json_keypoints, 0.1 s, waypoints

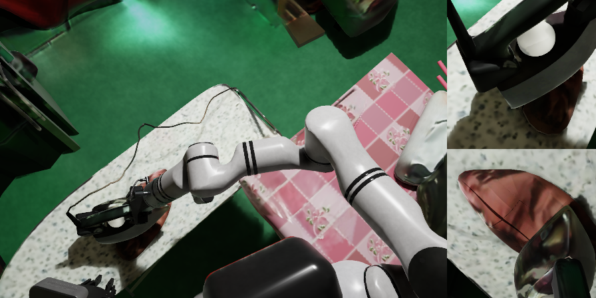R 337 173 178, 14 58 -80, -98 20 -3, 26. L 214 296 117, 39 -31 -87, -62 -78 0, 26. Camera 119 26 1038, 29 -13 -95, -41 -91 0
{"right": {"points": [319.5, 103.0, 274.2, 359.0, 168.2, 178.7, 314.3, 177.4, 177.4]}, "left": {"points": [168.0, 333.3, 221.4, 200.0, 278.2, 117.1, 228.6, 314.1, 117.1]}}

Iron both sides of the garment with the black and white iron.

{"right": {"points": [318.2, 107.5, 278.0, 344.9, 177.0, 183.4, 325.3, 181.1, 182.9]}, "left": {"points": [169.1, 333.4, 221.5, 200.4, 277.9, 117.2, 229.1, 313.3, 117.0]}}
